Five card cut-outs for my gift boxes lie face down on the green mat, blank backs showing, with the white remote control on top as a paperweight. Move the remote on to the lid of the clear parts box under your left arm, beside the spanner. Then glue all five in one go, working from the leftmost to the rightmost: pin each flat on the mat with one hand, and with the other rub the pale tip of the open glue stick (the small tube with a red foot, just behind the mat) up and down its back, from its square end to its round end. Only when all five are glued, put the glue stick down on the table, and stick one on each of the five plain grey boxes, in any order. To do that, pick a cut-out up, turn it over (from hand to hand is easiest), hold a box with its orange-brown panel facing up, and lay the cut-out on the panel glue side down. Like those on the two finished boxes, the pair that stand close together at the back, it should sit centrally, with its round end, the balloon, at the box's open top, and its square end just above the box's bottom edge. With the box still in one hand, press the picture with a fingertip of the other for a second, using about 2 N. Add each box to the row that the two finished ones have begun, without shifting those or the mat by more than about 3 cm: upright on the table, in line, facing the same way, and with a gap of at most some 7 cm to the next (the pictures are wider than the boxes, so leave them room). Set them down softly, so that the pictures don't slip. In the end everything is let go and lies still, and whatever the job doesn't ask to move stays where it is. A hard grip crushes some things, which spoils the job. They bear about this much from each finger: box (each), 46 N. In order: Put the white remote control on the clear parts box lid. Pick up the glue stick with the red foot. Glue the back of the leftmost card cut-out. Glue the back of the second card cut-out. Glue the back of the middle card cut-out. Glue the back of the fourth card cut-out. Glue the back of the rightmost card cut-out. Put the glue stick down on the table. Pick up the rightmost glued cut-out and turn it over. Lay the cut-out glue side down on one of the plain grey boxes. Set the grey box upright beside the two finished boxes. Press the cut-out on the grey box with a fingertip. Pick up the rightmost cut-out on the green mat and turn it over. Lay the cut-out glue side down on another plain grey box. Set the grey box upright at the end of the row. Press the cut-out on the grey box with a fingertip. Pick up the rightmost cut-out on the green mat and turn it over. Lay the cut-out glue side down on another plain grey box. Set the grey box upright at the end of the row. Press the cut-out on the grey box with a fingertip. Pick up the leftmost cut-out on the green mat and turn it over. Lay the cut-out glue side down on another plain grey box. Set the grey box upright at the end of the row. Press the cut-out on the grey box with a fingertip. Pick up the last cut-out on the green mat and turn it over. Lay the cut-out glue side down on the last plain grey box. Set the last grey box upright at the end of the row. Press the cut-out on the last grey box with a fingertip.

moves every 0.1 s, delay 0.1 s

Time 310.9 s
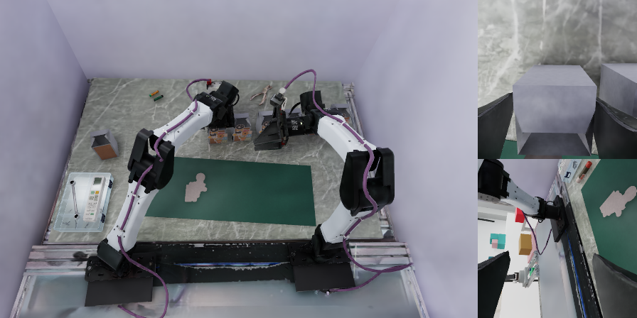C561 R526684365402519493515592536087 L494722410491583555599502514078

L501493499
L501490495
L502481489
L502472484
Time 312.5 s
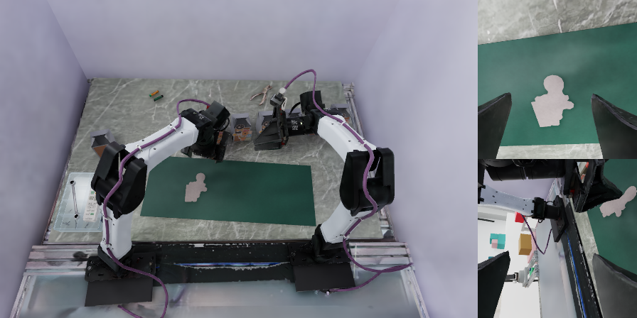C561 R526684365402519493515592536087 L486718369500595531597508476085

L486529448485538500500
L489528458489533499500
L496520475494524498500
L501514486498517496500
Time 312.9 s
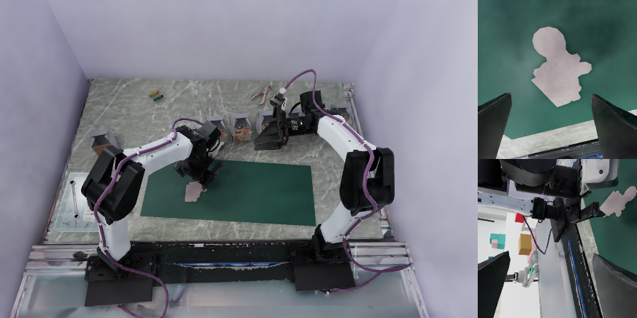C561 R526684365402519493515592536087 L479729353503599511584504446085

L505504495501511496500
L505501497502508496500
L503499496501506497500
L502499495501505498500
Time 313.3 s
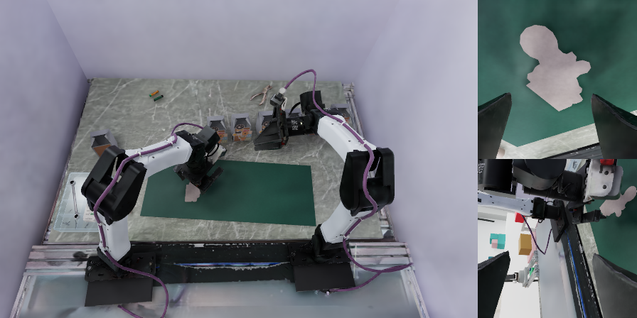C561 R526684365402519493515592536087 L479732352505599510580502440085

L501499494500504498500
L501499493500504498500
L501498494500504498500
L502495497501503498500
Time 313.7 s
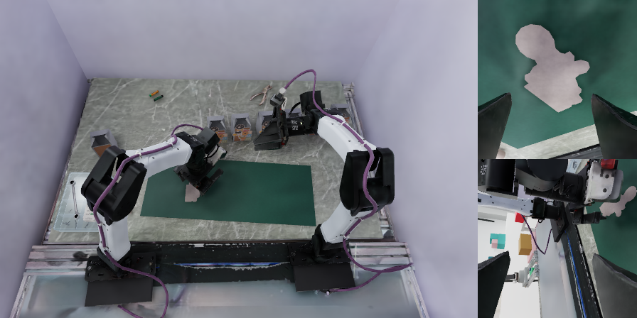C561 R526684365402519493515592536087 L479733351506599509578501438085

L502495500
L501498501
hold
L499502499
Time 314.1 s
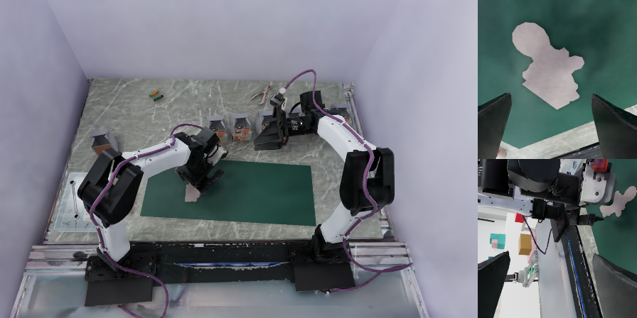C561 R526684365402519493515592536087 L480731351508599511577500436085

L499502499
L499502499
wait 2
L500506500
L500510500
L500513500
L500514500
L500515500
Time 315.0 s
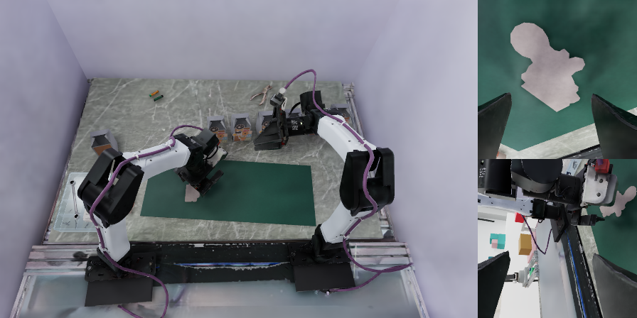C561 R526684365402519493515592536087 L480732350508599511577500436085

L500516500498500502500
L499515500
L499515499498500502500
L499513499
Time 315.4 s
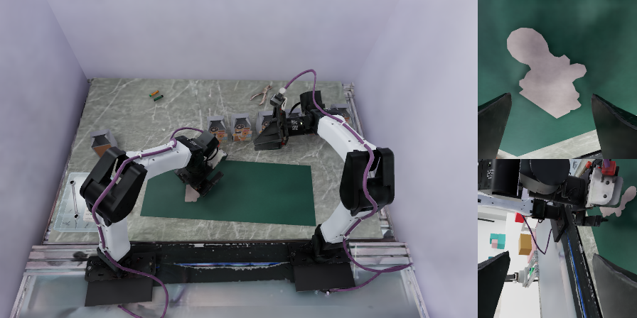C561 R526684365402519493515592536087 L480735350508599510577500436085

L499511499
L499509499
L499508499
L499508499
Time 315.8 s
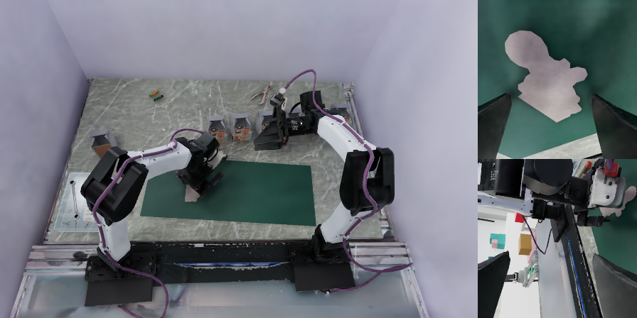C561 R526684365402519493515592536087 L480736350508599511577500436085

L498508498498500502500
L498506498
L499504499
L499504499
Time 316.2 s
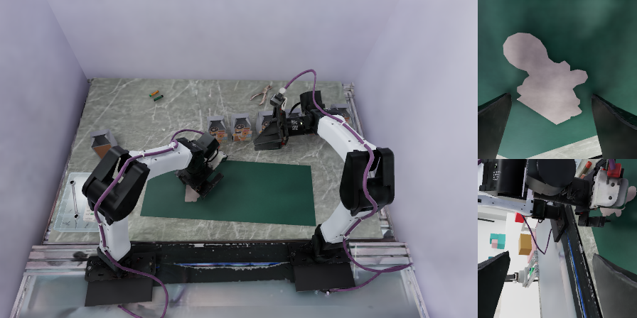C561 R526684365402519493515592536087 L480737350508599510577501436085

L499504499498500501475
L499504499498499501475
L499504499498499501481
L498504499499499501492
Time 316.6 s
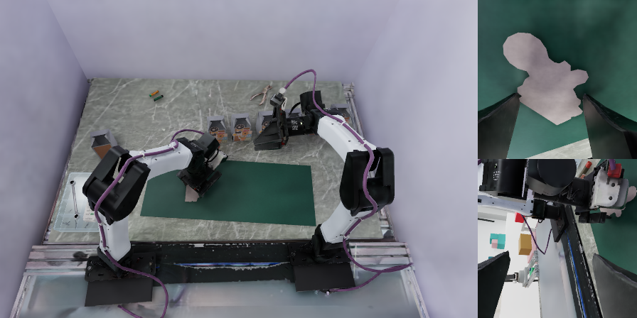C561 R526684365402519493515592536087 L480737350508599510577501436068

L499503499499499501492
L499503499499499501492
L499503499
L498503499
L498503499
L498503499
L499503499
L498503499
L499503499
L498503499
L499503499
L498503499
L499494502
L499484505500500500490
L500466503
L500449500
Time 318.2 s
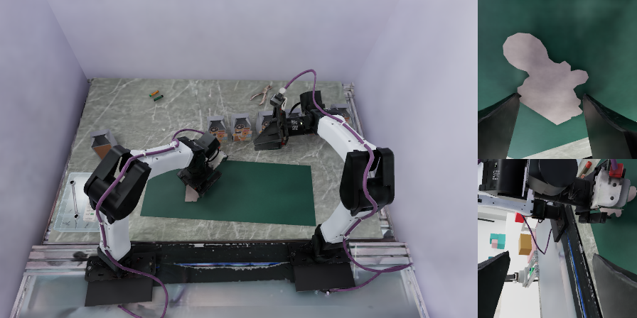C561 R526684365402519493515592536087 L480737350507599509577501436068

L500452501
L499461500502499498490
L496469500504498494490
L495472502505497490490
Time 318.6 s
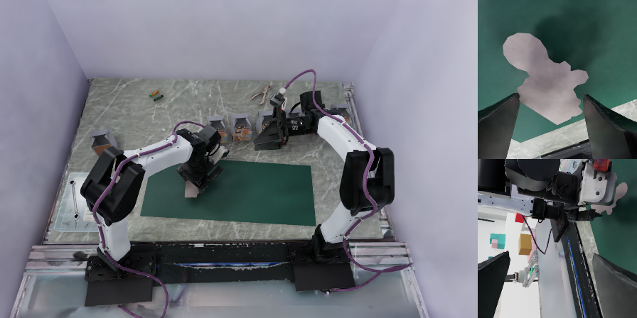C561 R526684365402519493515592536087 L480729351506600508577500436068

R491500501498500501500 L492464508509494480490
R483500502497500502500 L489457513512492472490
R464500503494501505500 L487449520517490463490
R448495505493501508500 L490443525520490457490
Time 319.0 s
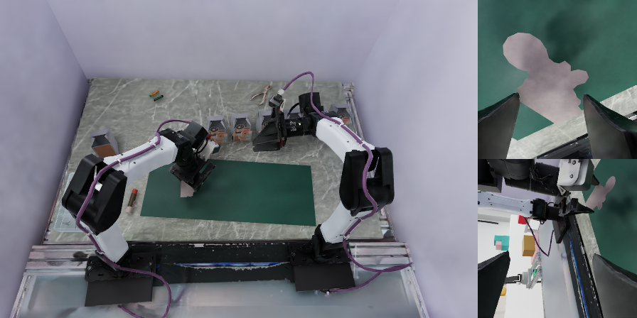C561 R524686365402518493515594532087 L476723350519597513581492441068

R432490509492502511500 L492441526522491453490
R420482517491505515500 L494439526523492451490
R409483520488506517500 L496438526524493450490
R399486518485507519500 L496435525524493449490
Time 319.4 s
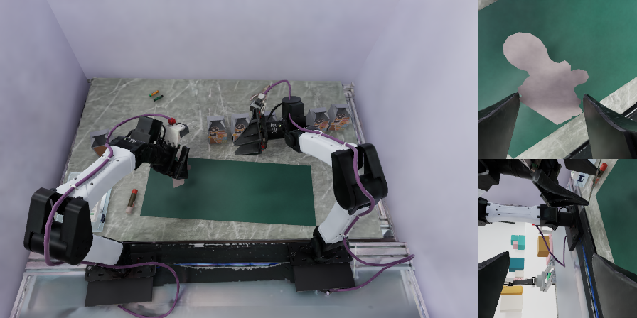C561 R508688364401512489509597523087 L467712356551580533582468452068

R399482515484507520500 L497431524525493449490
R404474515487508521500 L495427523526493449490
R425461517493509520500 L495427521526494453490
R449455519499511518500 L494426519526495457490
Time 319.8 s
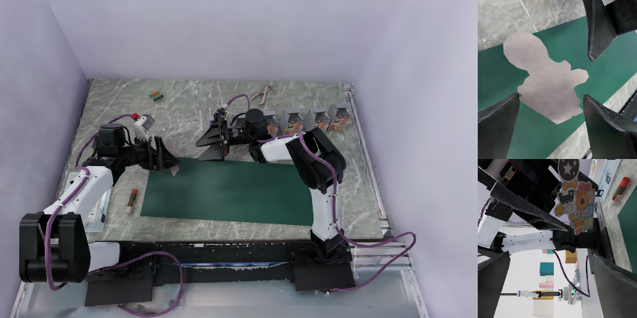C561 R479695364401502486501600502087 L462702362571545554569441458068

R470458519502511514500 L496432514524498467490
R480469517503509510500 L497439510522499474490
R487479513502507507500 L498452505517500483490
R490484509502505505500 L499463501513501490490
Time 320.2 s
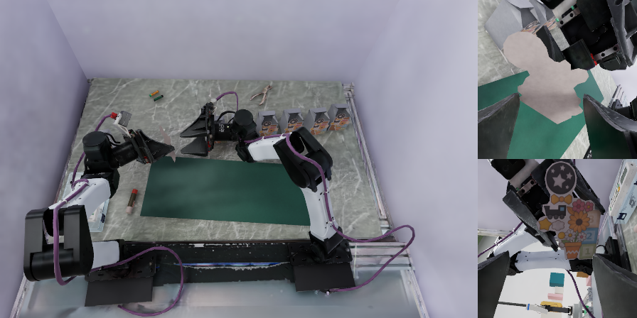C561 R470688367401493492493600501087 L460692367576515563553429454068

R493485507503505505500 L499470499511501495490
R494484508504505505500 L499478498508501497490
R494484508504504505500 L498484498506500499490
R495485507504504505500 L498487498505500499490
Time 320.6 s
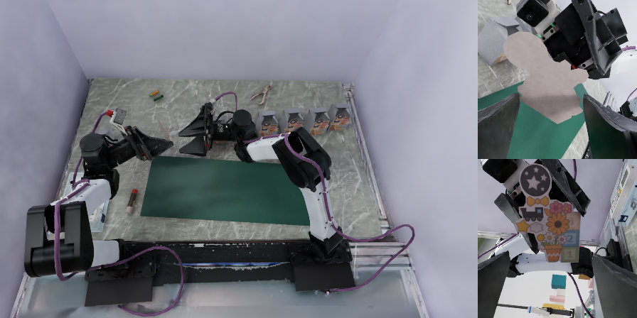C561 R469688367401492493492600499087 L461686368577504563546428448068

R495486506504503505500 L498489499504500500490
R497491503502502503500 L499491498504500500490
R498496502 L499493498
L500496499
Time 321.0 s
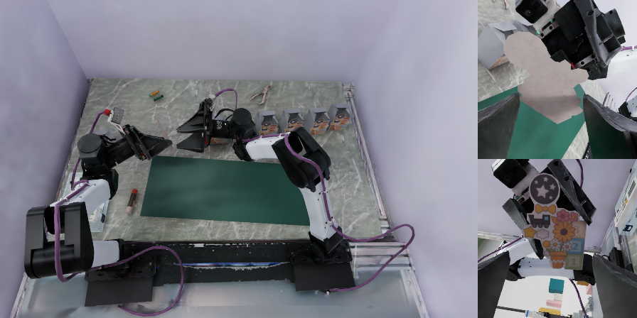C561 R468684369401488495488599503087 L460683367577501563546429446068

hold
hold
L500502501
L500502501
hold
L500502501
L500502501
L500502500
L500502501
L500502501
hold
hold
L499502501
L499502501
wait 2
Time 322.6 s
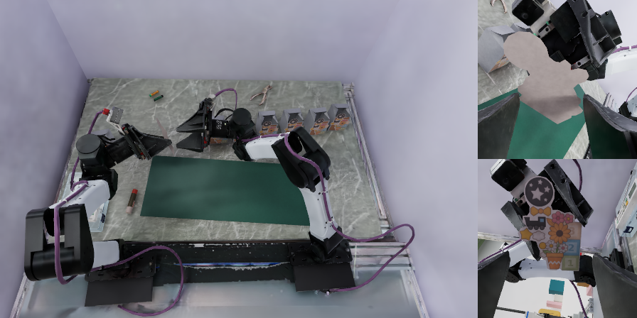C561 R467684369401488496488599503087 L460682367577500563546430445068

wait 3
R497500499
R493499498
R488498497500501500500
R486498496
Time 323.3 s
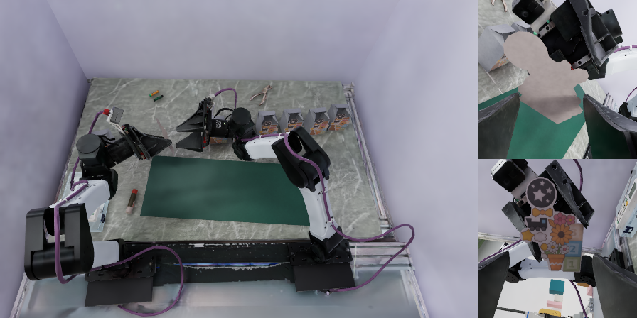C561 R467684369401488495488599503087 L460683367577501563546430445068

R486499497
R489500501
R490500504500504500500
R490499504500504500500
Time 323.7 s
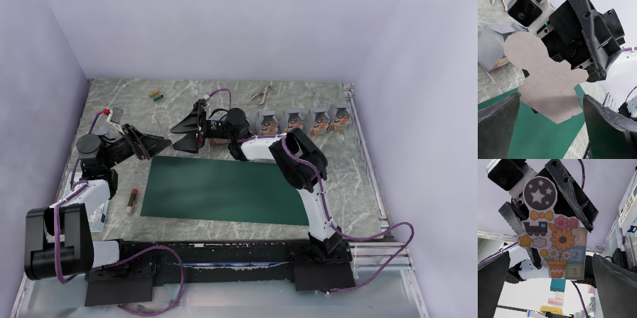C561 R463683367401488494488599502087 L460683367577501563546430445068

R490499503501503500500
R490499502501503501500
R491500502501503501500
R494501503501503500500
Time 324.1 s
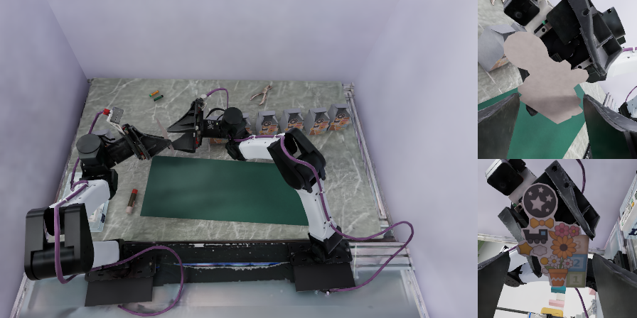C561 R461683367401488494488599501087 L460683367577501563546430445068

R496500503501503500500
R497498503502503501500
R498498503502503501500
R498498503502503501500
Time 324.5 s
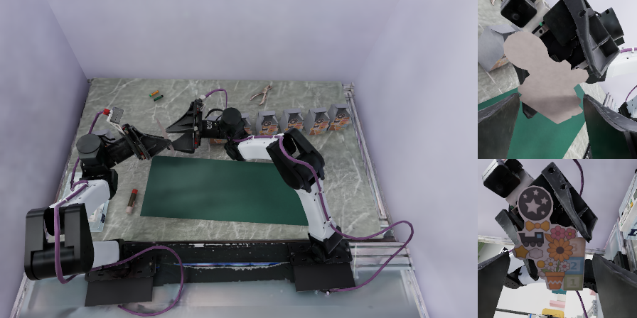C561 R460683367401489494489599500087 L460683367577501563546430445068

R498498502502502501500
R498498501
hold
hold
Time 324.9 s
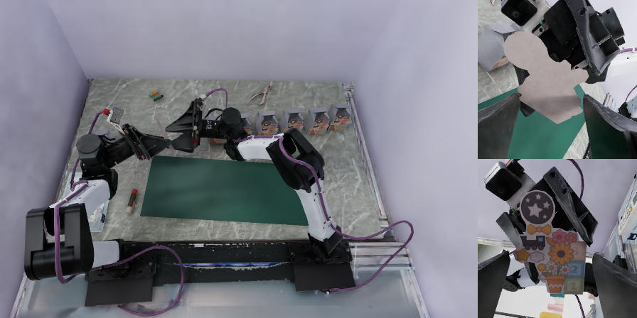C561 R460683368401488496488599502087 L460683367577501563546430445068

hold
hold
R501500499500500500480
R501501500500500500480
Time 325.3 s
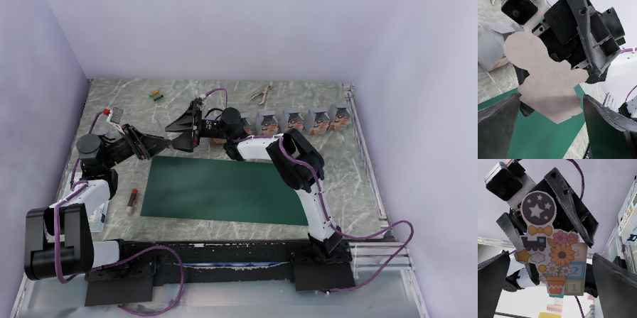C561 R460683368401488497488599503085 L460683367577501563546430445068

R501501500500500500485
R501500500500500500494
R501500500500500500494
R501500500500500500494
R501500500500500500504
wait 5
L500500500500500500519
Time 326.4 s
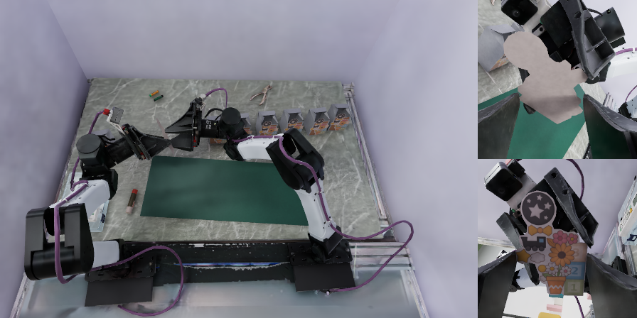C561 R460683368401488497488599503073 L460683367577501563546430445068

L500500500500500500519
L500500500500500500516
hold
hold
